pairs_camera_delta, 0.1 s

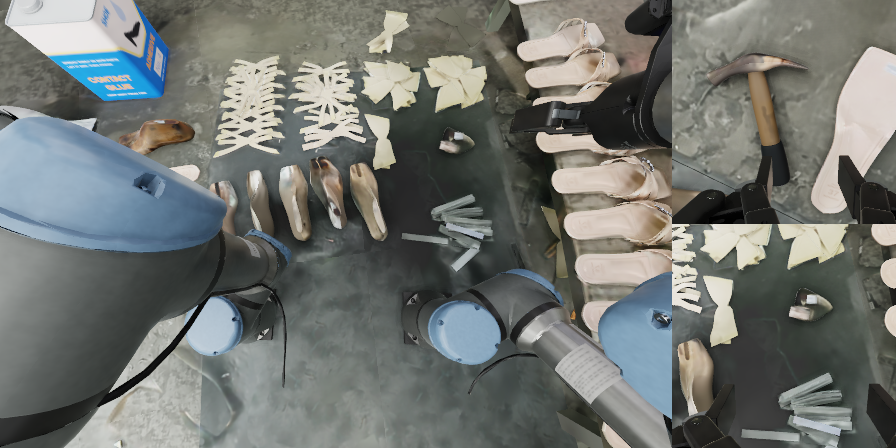R 315 -146 381, 4 -24 97, 100 5 -3, 88. L -552 -93 634, 1 23 97, -55 -81 20, 47. Camera 751, -2 -23 -97

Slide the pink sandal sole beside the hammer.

R: position x=+0 y=+0 z=+0 | L: position x=+2 y=-57 z=+57 rotation rx=+0.3 ry=+3.4 rz=+14.5 grip=+19
